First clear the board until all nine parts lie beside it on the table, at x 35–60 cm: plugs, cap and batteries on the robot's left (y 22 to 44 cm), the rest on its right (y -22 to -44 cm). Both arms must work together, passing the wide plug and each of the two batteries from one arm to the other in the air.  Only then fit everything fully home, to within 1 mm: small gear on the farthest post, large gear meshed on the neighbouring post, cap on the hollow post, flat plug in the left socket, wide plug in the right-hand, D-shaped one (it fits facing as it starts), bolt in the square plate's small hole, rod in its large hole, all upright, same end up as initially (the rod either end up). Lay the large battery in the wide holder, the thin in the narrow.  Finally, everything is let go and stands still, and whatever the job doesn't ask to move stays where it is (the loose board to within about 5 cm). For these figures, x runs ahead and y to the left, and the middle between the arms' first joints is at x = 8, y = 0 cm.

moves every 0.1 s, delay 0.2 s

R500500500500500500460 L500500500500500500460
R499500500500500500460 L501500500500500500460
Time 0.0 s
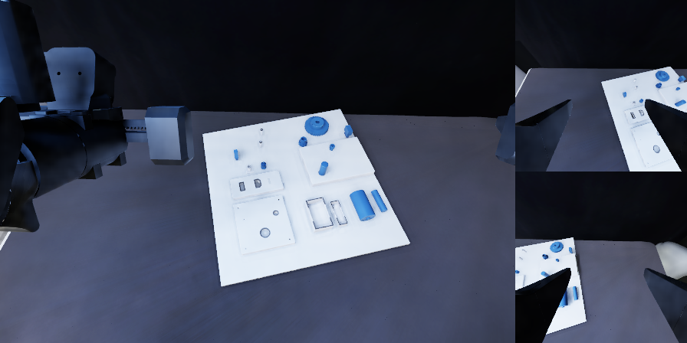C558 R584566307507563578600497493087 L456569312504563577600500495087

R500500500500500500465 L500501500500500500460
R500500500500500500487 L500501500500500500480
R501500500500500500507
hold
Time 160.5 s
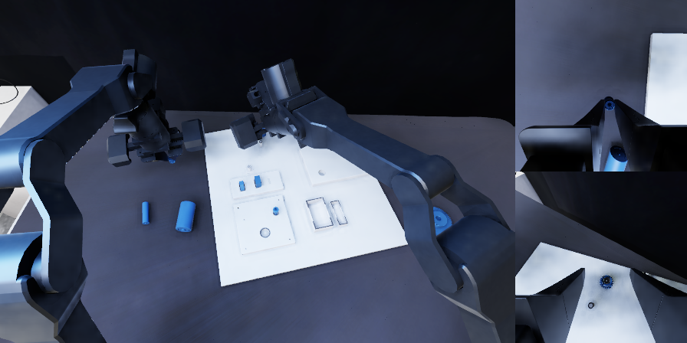C558 R496621362464567565588500548053 L444622334496598521598499521009

hold
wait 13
R502500500
R509499500500501500500
R519496500499503499500
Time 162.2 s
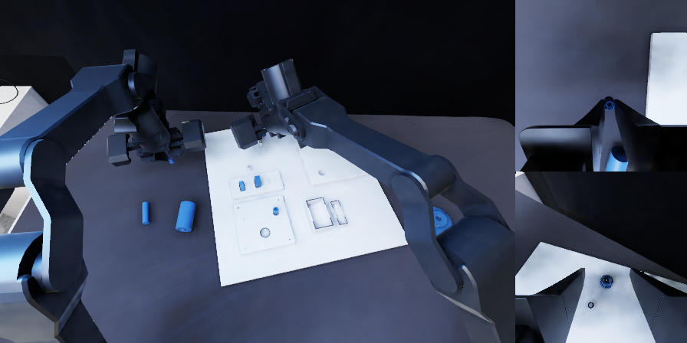C558 R496621362465568565588500548053 L444622334496598521598500521009

R529493499499505499500
R538491498499506500500
R545491494499507500500
R552492491498508499500
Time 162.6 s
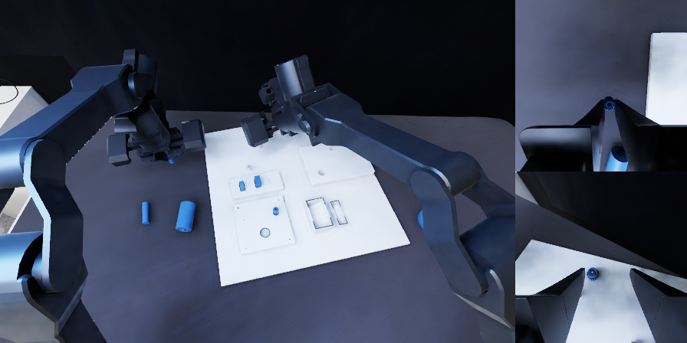C558 R505620362468569565590500544053 L444622334496598521598500521009

R557492486498508499500
R560493481497509499500
R563494475497510499500
R563496470497510499500
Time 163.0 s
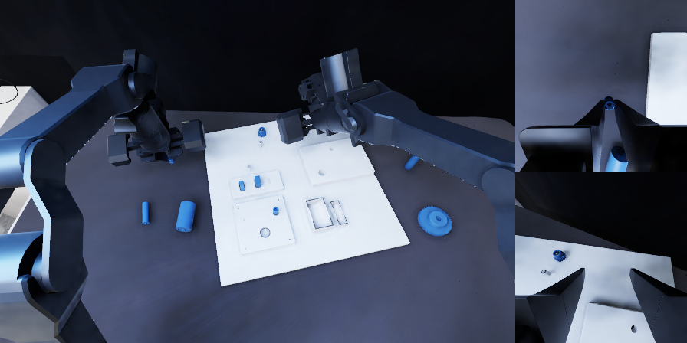C558 R526616358477571567594500533053 L444622334496598521598500521009

R562500465498511499500
R560502460498511499500
R557506456497511500500
R553508453497511500500
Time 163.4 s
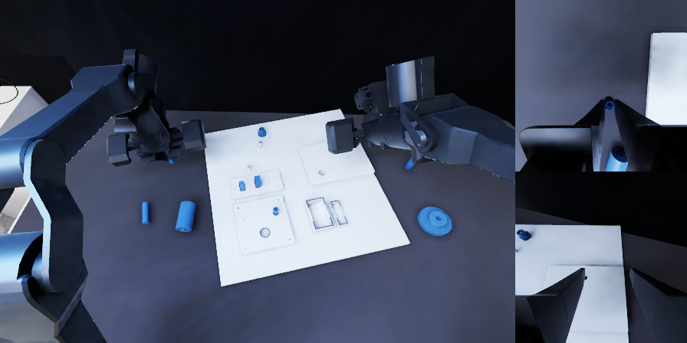C558 R551614345487573567598500519053 L444622334496598521598500521009

R546510452497510500500
R540512452497509500500
R536513454498509500500
R530515456498508500500
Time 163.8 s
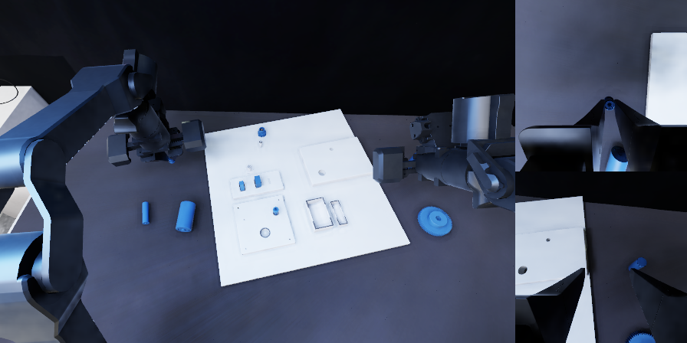C558 R572617326497576565600500504053 L444622334496598521598500521009

R525515460498508500500
R520513467499507500500
R514511473499505500500
R509508480499503500500
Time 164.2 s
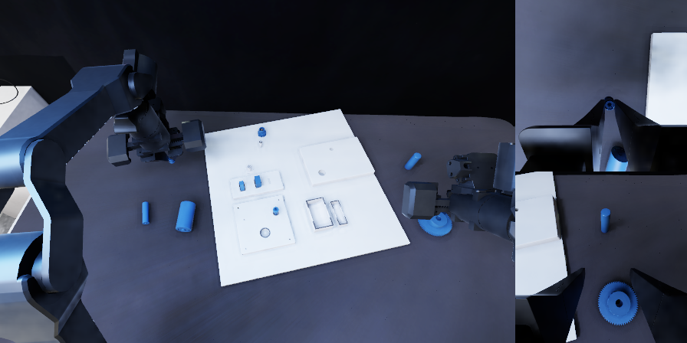C558 R584622307505578563600500492053 L444622334496598521598500521009

R506504488
R503502495
hold
hold
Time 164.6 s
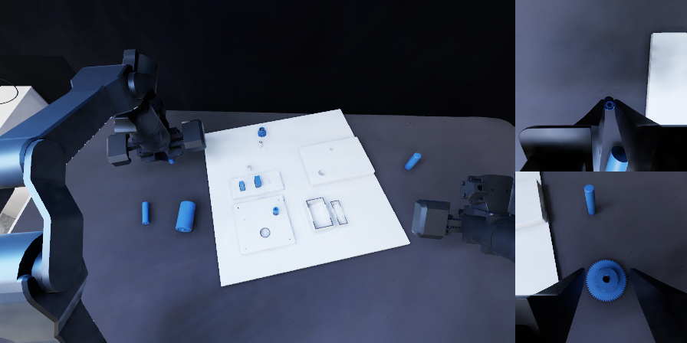C558 R587624302507578562599500489053 L444622334496598521598500521009

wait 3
L513501502500503500500
L547503505500511500500
L584506504500519500500
L605507498500524500500
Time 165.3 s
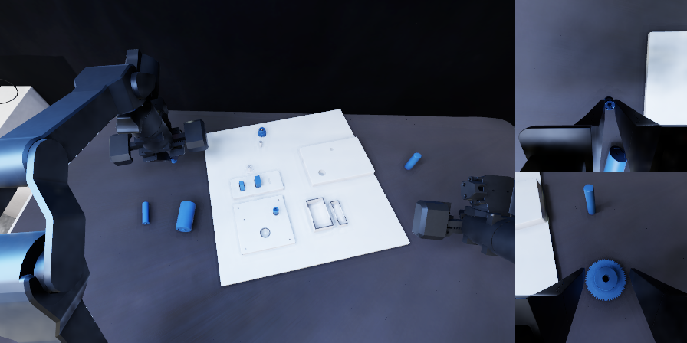C558 R587624302507578562599500489053 L450622335496598521599500515009

L597506491500522500500
L567504490500515500500
L527502495500506500500
L504501500
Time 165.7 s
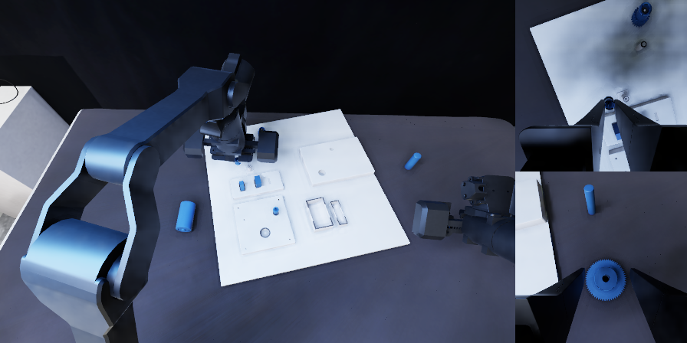C558 R587624302507578562599500489053 L485625333503598521599500487009

hold
hold
hold
hold
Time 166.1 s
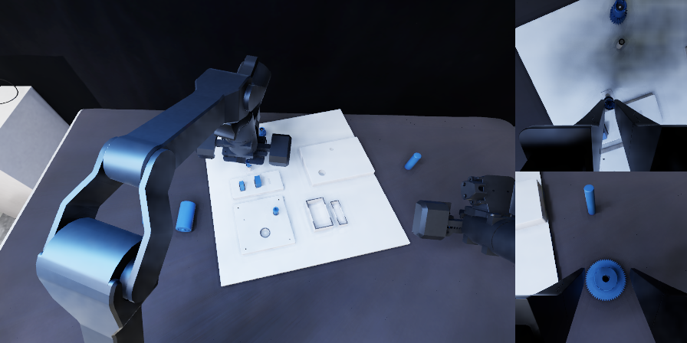C558 R587624302507578562599500489053 L488625333503598521599500485009

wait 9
R500502500 L500502499
R499505500 L500503500
R500505500 L500504499501500500500
R500505500 L500502500
R500505499 L500502500
R500504500
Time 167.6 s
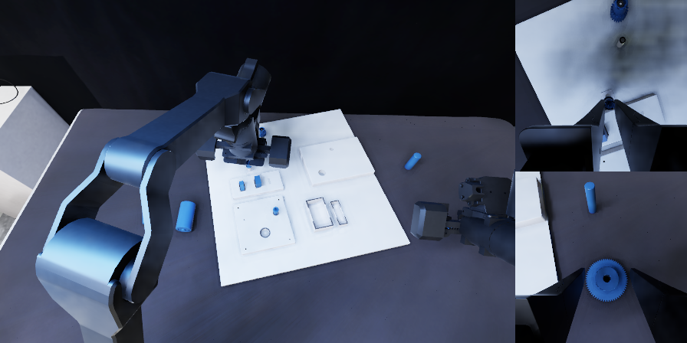C558 R586626302507578562599500489053 L488626333503598521599500485009

R500505500 L500501500
R501505500
R500504500 L500501500
R500504500
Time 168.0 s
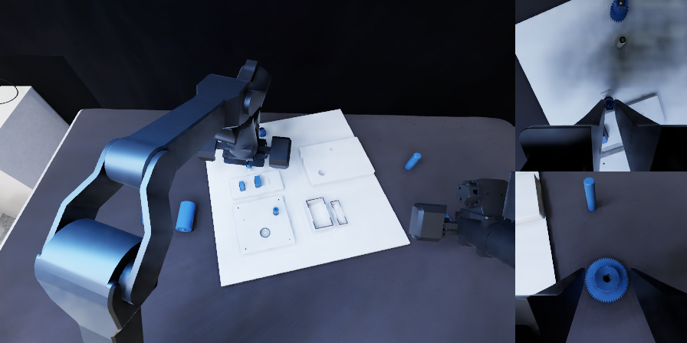C558 R586627302507578562599500489053 L488627333503598521599500485009

R499505499 L500502500
R500505500
R500505500 L500502500
R500505499 L501502500
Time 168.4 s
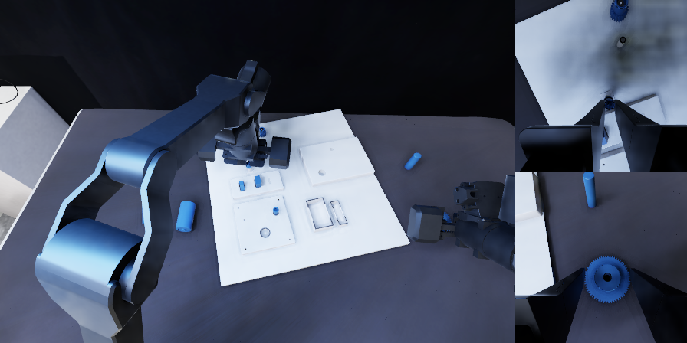C558 R586629302507578562599500489053 L488627333503598522599500485009

R501505500 L500501500
R500503500 L500503500
L500504500
L501504500
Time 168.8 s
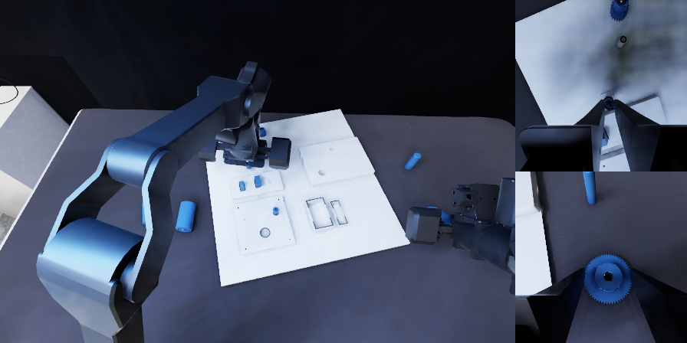C558 R586631302507578562599500489053 L488628333503598521599500485009

L500503500
hold
hold
hold
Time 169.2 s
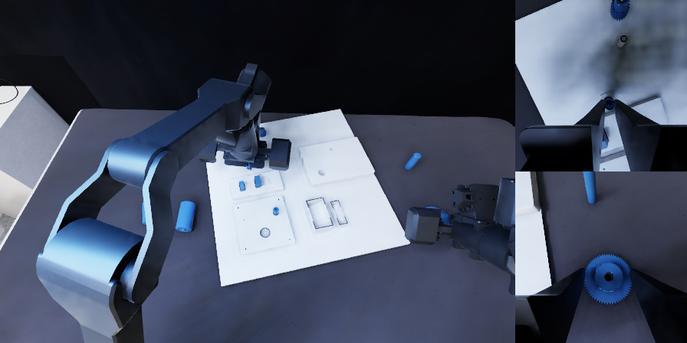C558 R586631302507578562599500489053 L488628333503598522599500485009

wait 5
L500502499
L500502499
hold
R500500500500501500469 L500501500499500500540
R501500500500501500469 L500501500499499500540
R500500500500500500484 L500502500500500500531
R500501499500500500493 L500498501501500499510
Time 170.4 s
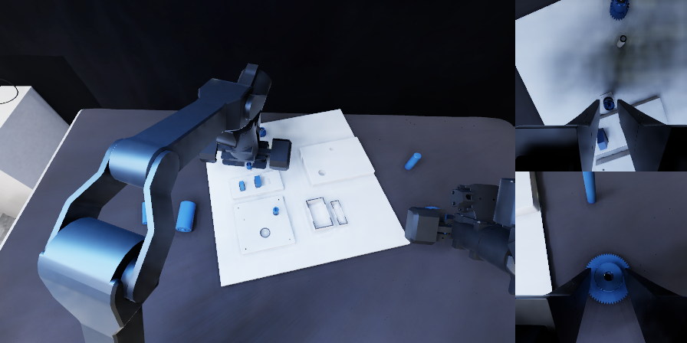C558 R586631301507578562599500489034 L488629333503598521599500485031

R500500500500500500493
R500501500500500500493
hold
R500491500 L500490499
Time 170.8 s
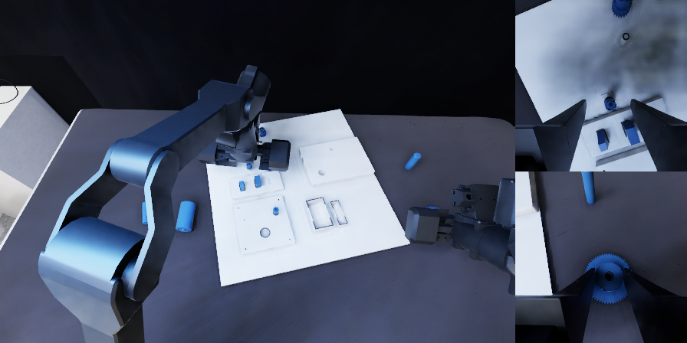C558 R586631301507578562599500488029 L488629333503598521599500485053

R500482500 L500481499
R489472507 L501475500
R476468513 L500473500
R482478510 L499484500
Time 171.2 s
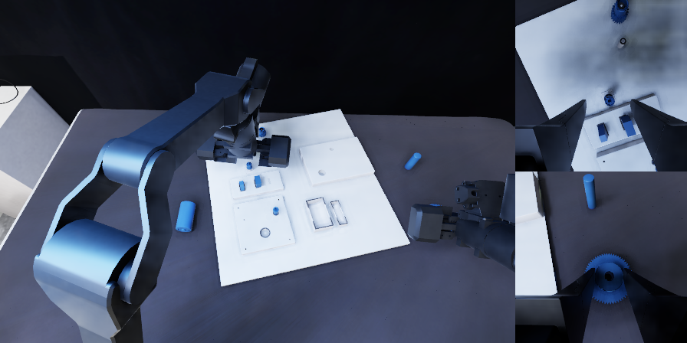C558 R586626302507578562599500489029 L488625333503598521599500485053

R494492503 L500495500
hold
hold
hold
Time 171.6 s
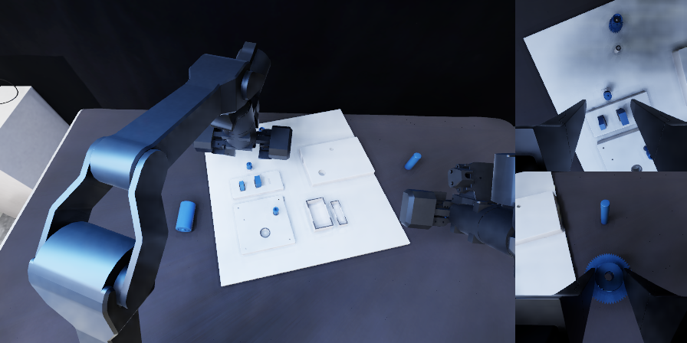C558 R580620305507578562599500488029 L488619333503598522599500485053

hold
L494501497499499501500
L479502489497498501500
L460502477495497502500
L447505465493496502500
L443507456492495502500
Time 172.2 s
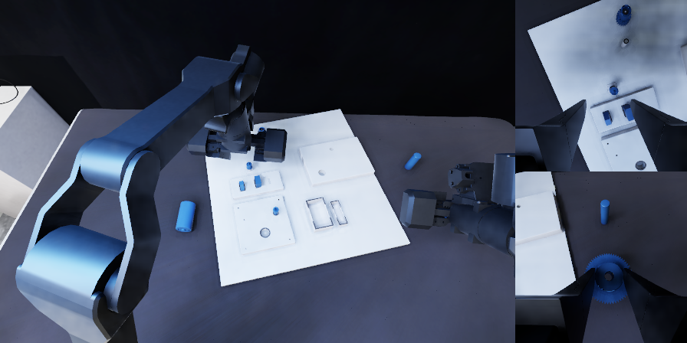C558 R580620305507578562599500488029 L483619330502598519599501487053

L446509450491495501500
L454509450492495500500
L466508457494496500500
L481505472496498500500
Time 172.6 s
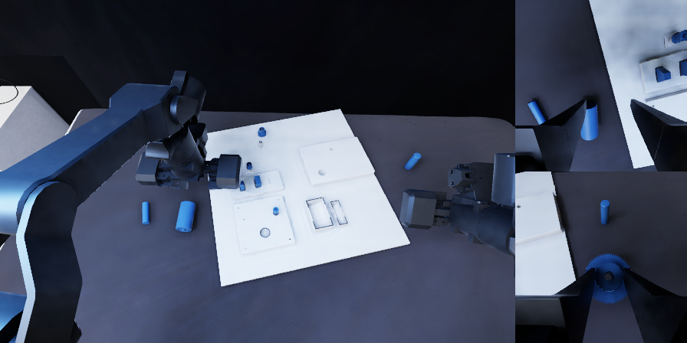C558 R580620305507578562599500488029 L461621312499600508600501494053

L493503488
L499500497
hold
hold
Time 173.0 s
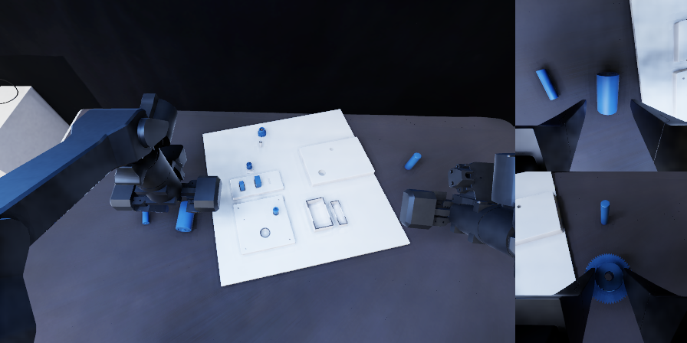C558 R580620305507578562599500488029 L455623302500600503600501497053

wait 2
R499499502
R495497508500498500490
R490494516500496500490
R483490523500494500490
R477489530500493500504
R471488535500492500500
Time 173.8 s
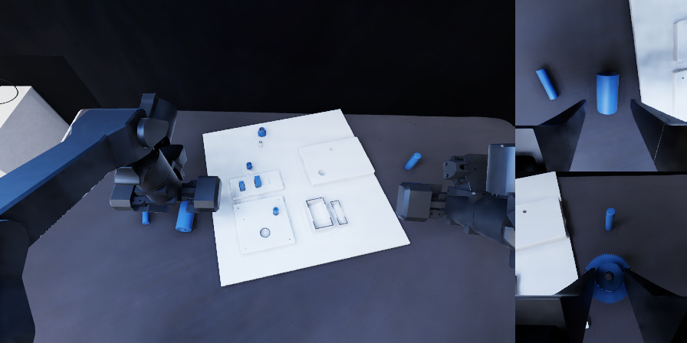C558 R578618309506578563600500492029 L455623302500600504600501497053

R466488539499490500500
R460489542499489500490
R453490543500488500490
R448494541500488500490
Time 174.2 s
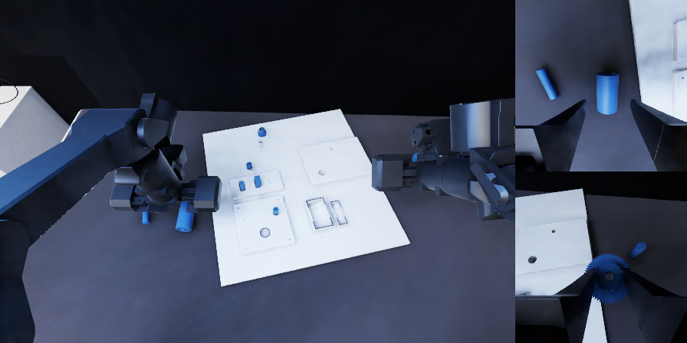C558 R566614324498578562600500504029 L455623302500600504600501497053

R444497539500488500504
R440500536500487500500
R437504532500487500500
R436506527500488500490
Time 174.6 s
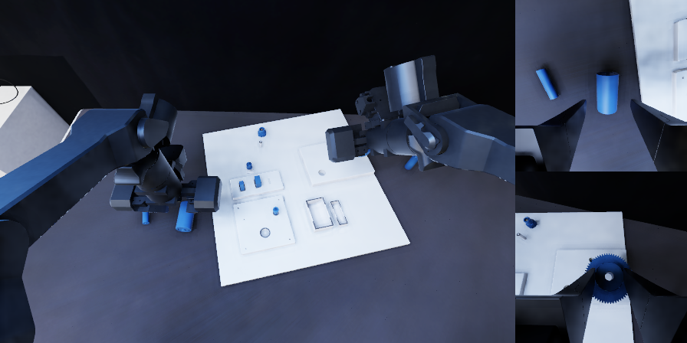C558 R541612342486578560597500523029 L455623302500600503600501497053

R437509521500488500490
R440511516500489500490
R444513511500490500504
R451513507500491500500
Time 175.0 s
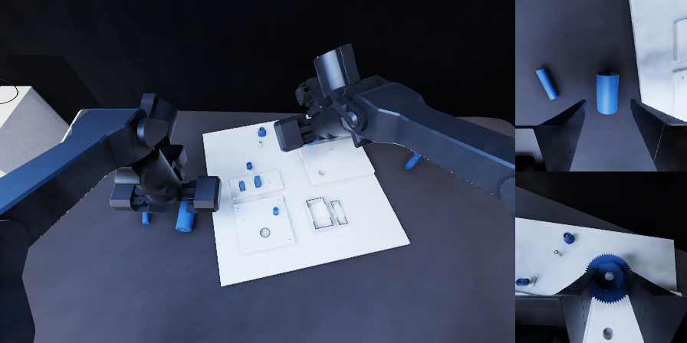C558 R516616351476578557592500539029 L455623302500600503600501497053

R457512503500492500500
R465511501500493500490
R474509499500495500490
R486506499
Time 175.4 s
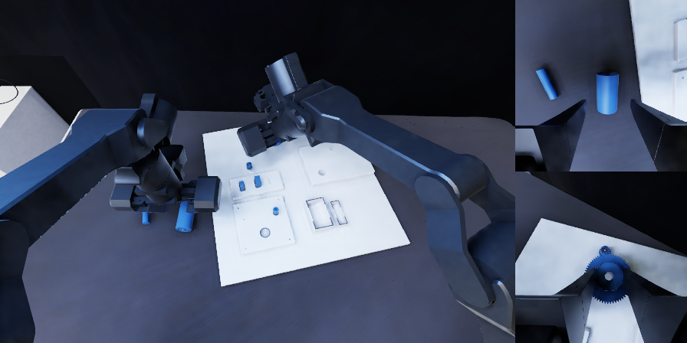C558 R499621353470579554587500549029 L455623302500600503600501497053

R495502500500499500504
hold
hold
R501501500500500500490
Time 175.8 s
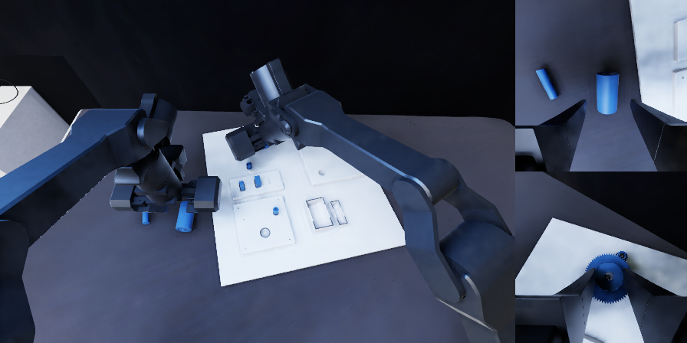C558 R495623352468578553586500551029 L455623302500600503600501497053

hold
hold
R500500500500500500504
hold
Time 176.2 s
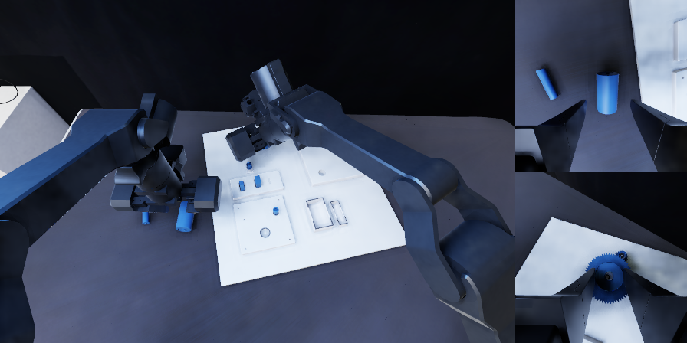C558 R495623352468578553586500551029 L455623302500600503600501497053

hold
R499501499500500500490
hold
hold
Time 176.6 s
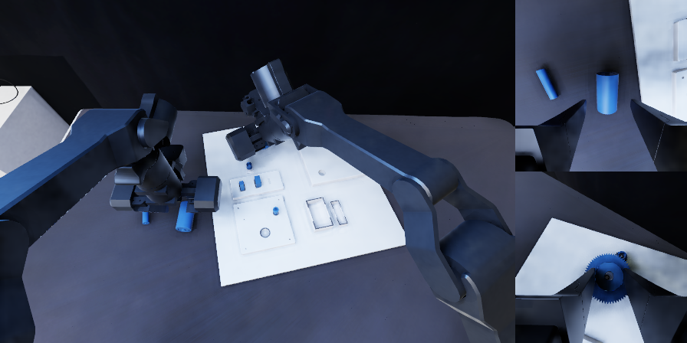C558 R495623353468578553586500551029 L455623302500600503600501497053

R499499500500500500504
hold
hold
R500501499500500500490
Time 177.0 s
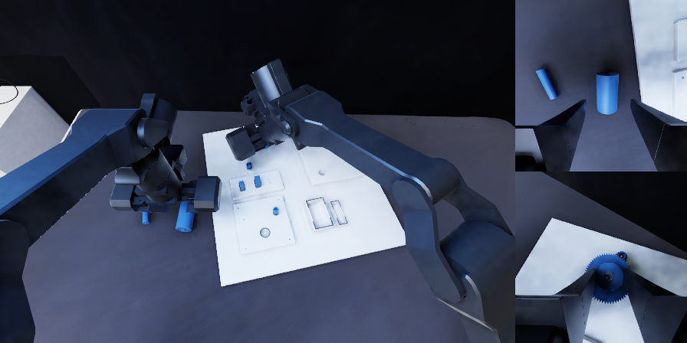C558 R495623353468578553586500551029 L455623302500600503600501497053

hold
hold
R499499500500500500504
hold
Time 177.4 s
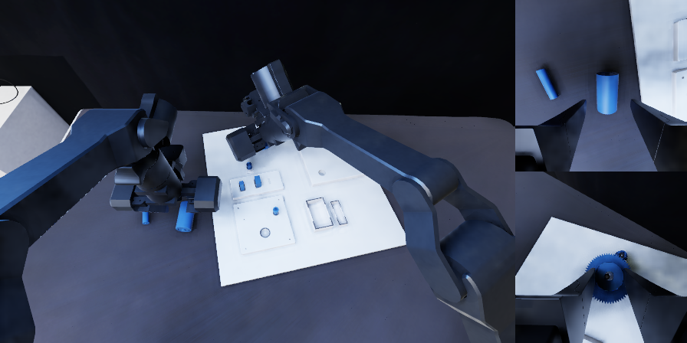C558 R495623352468578553586500551029 L455623302500600503600501497053

hold
R500501500500500500490
hold
hold
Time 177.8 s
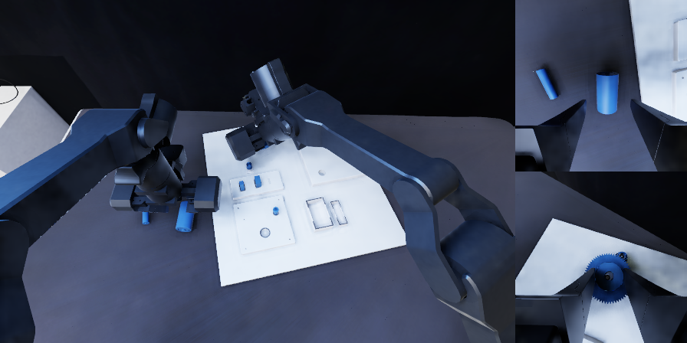C558 R495623352468578553586500551029 L455623302500600503600501497053

R499500499500500500504
R500502500 L500502501
R501504500 L500503501
R501505500501500500490 L500504501
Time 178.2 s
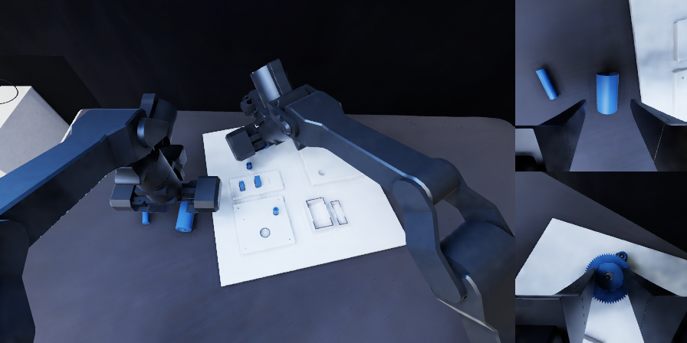C558 R495623352468578553586500551029 L455623302500600503600501497053

R501504500 L500503500
L500503500
R500501500500500500504 L500504500
L499504500
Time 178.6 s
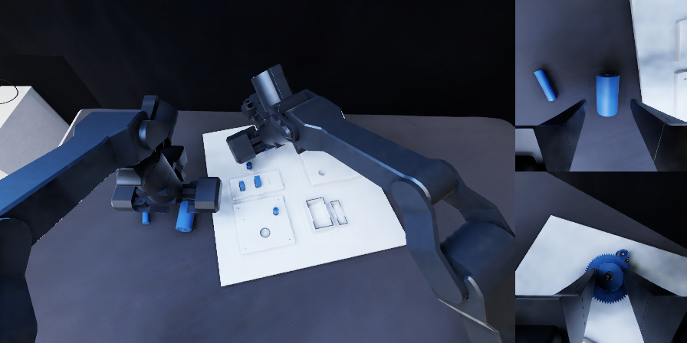C558 R495625352468578554586500551029 L455624303500600504600501497053

R500501500 L500504500
R500502500500500500490 L500505499500501500500
L500505500
R500501501 L500504501
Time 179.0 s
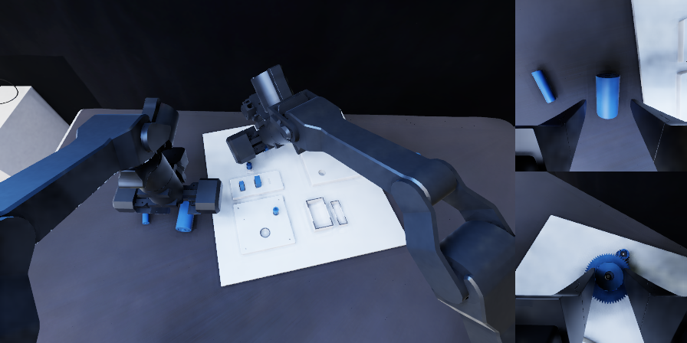C558 R495625352468578554586500551029 L455625303500600504600501496053

R500501501500500500504 L500505500
R499502500 L500504500
R500502500 L500504500
R500504500500500500490 L500504501
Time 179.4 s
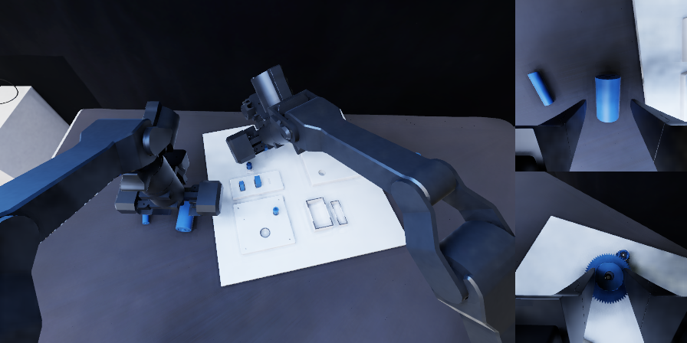C558 R495625352468578554586500551029 L455627303500600504600500496053

R501503500 L501504500
R500502500 L501504500
R500505499499500500504 L500504500
R500504500 L500504500
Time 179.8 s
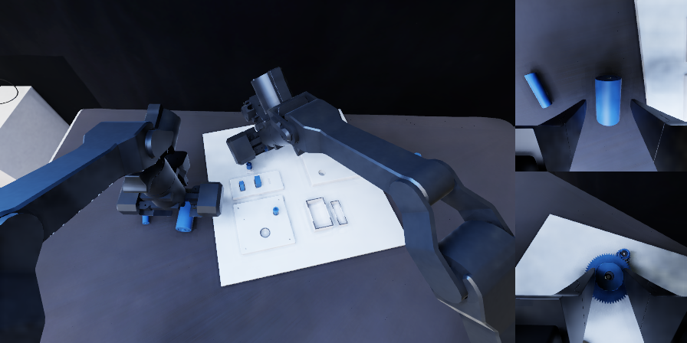C558 R495626352468578554586500551029 L455628303500600504600500496053

R500503501 L500503500
R499503500500499500490 L500504500
R500504500 L500503501
R500505500 L500504500
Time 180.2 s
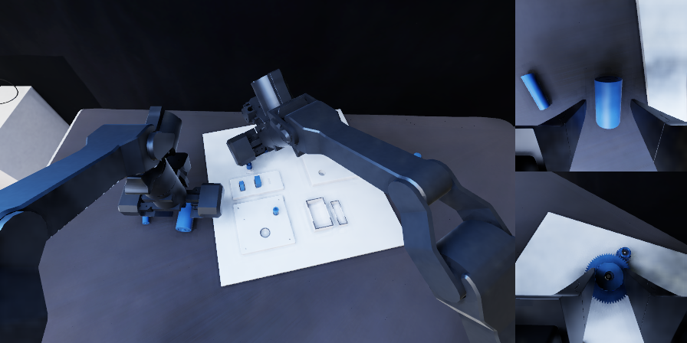C558 R495627352468578554586500551029 L455630303500600504600500496053

R499504500500500500504 L501503500
R500505500
R500504500
R500504500500500500490
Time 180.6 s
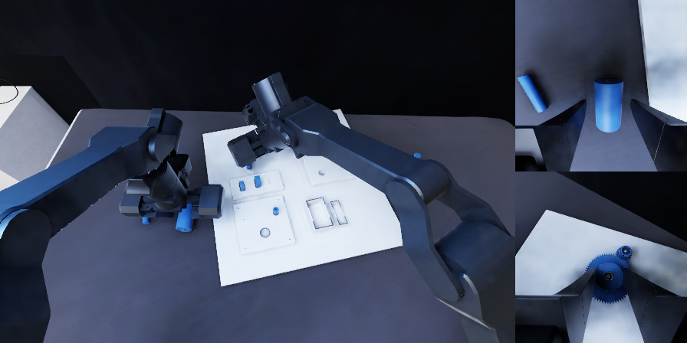C558 R495629352468578554586500551029 L455631303500600504600500496053

R499503500
R500502500
R500502500500500500504
hold
